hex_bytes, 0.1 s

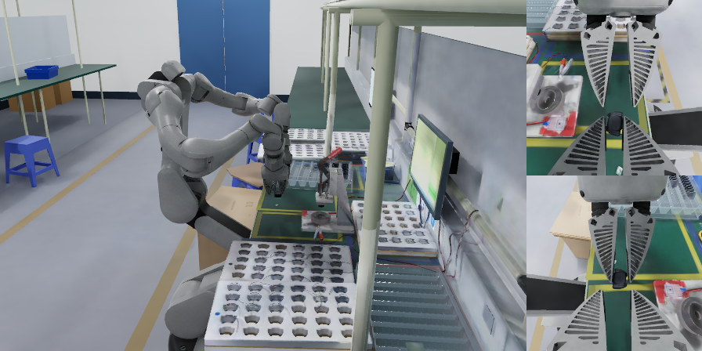R 52 702 1736, 5 85 53, 99 1 -12, 43. L 64 712 1781, -5 85 -53, -99 0 10, 27. Camera 818, 0 34 94, 100 0 0

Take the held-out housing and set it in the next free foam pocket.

7FC7FC805800800800A14805805804800800800CEA
